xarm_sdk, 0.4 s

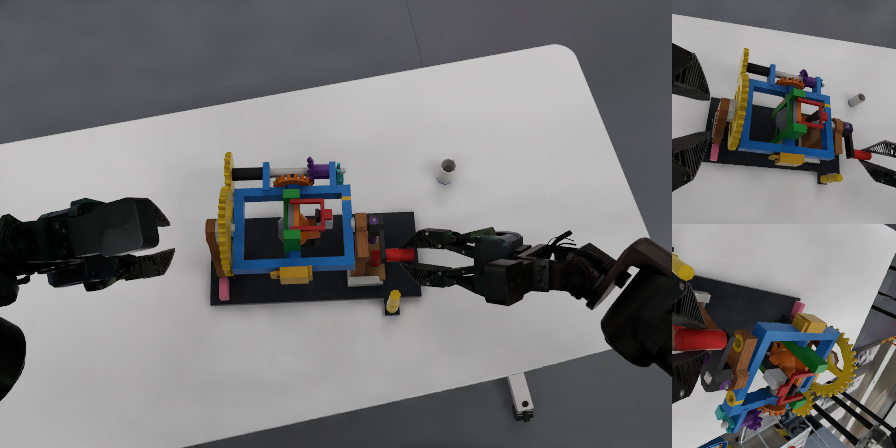R 449 -187 154, 40 76 -51, 86 -12 49, 19. L 472 127 316, 29 -45 -85, -95 -3 -31, 29. Camera 149 -28 1099, 36 -7 -93, -18 -98 0
right.set_servo_cartesian([448.7, -187.1, 154.2, 136.1, -44.7, 116.1])
right.set_gripper_position(169)
left.set_servo_cartesian([471.8, 127.0, 316.1, -159.7, -25.5, -97.5])
left.set_gripper_position(256)

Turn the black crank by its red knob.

right.set_servo_cartesian([449.1, -187.2, 159.4, 135.6, -44.7, 116.6])
right.set_gripper_position(42)
left.set_servo_cartesian([471.9, 127.1, 315.8, -159.7, -25.6, -97.5])
left.set_gripper_position(267)
